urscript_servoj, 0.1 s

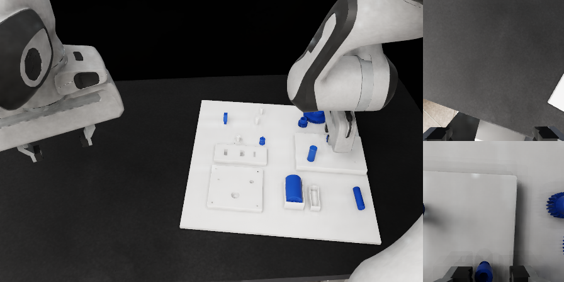R joints -8 31 0 -127 -2 158 -44, 538 -322 40, 0 -1 -100, 99 -12 0, 26. L joints -5 -30 -5 -162 -4 132 19, 334 190 256, 0 -1 -100, 33 -94 1, 58. Camera -121 3 710, 70 -6 -71, -8 -100 0
servoj([-0.1357, 0.5468, 0.0018, -2.2132, -0.0293, 2.7615, -0.7690]) # right
rq_move(169) # right
servoj([-0.0869, -0.5316, -0.0948, -2.8357, -0.0745, 2.3052, 0.3238]) # left
rq_move(65) # left

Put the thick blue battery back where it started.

servoj([-0.1161, 0.3951, -0.0010, -2.3061, -0.0336, 2.6949, -0.7421]) # right
rq_move(66) # left
